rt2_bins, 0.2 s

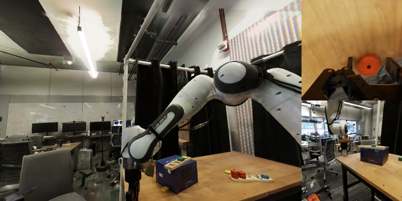R 514 356 15, -2 -2 -100, -86 51 1, 53. Camera -57 508 389, 90 -40 15, -40 -92 -5

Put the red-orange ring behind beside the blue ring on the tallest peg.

0 128 128 128 128 128 128 90
